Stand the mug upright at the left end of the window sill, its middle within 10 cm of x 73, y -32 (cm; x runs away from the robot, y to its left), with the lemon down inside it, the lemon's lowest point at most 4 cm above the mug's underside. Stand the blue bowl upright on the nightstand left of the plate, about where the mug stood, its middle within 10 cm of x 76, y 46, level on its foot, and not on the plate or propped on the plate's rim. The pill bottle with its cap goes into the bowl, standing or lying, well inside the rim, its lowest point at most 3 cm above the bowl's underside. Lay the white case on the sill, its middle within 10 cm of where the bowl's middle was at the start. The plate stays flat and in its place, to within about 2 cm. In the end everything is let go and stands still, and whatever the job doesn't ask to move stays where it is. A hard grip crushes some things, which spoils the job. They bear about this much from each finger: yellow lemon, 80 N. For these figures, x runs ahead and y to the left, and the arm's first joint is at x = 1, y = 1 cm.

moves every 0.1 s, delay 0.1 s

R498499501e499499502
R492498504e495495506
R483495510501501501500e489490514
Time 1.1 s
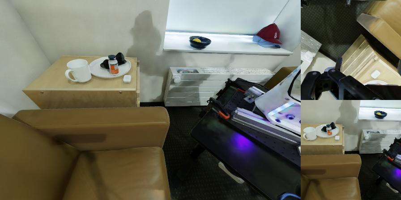C547 R555495350491600497425491434088e662426288

R470492517502501502500e481484523
R457489524502502503500e472478534
R444489531503503503500e462473544
R433491537503504503500e451471553
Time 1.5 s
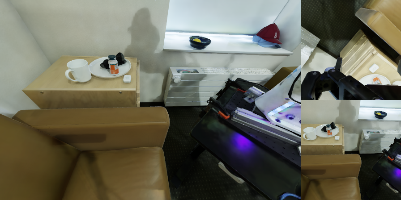C547 R546493355487599500425490435088e657423294

R422495543503504503500e440472559
R412501547503505503500e428475563
R403509550504505503500e418481564
R395518552505506503500e408489564
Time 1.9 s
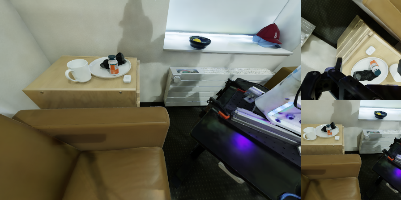C547 R525492367481598505423488437088e642417308

R389528551506506503500e401499561
R385537549507506504500e396510556
R384546546508505504500e393521549
R384554542510504504500e392532542
